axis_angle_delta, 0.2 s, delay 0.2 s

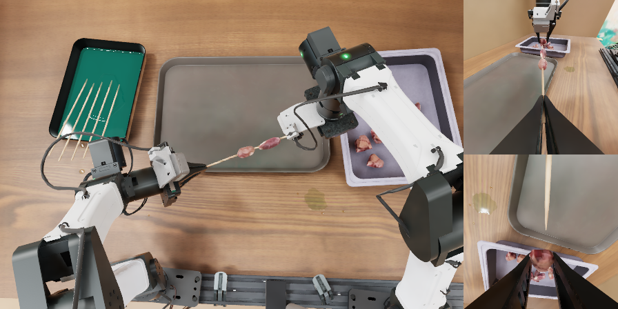R 358 -75 111, 5 -5 -100, 89 46 3, 31. L 235 172 103, 43 -84 -33, -89 -45 0, 3. Camera 32 53 880, 29 7 -95, 11 -99 -4

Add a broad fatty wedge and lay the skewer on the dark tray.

right position: -0.5 1.6 -0.2; rotation: 0.30 0.94 -0.16 1.4; gripper: 2.7
left position: 0.0 0.0 0.0; rotation: -0.98 -0.21 0.05 0.1; gripper: 0.0
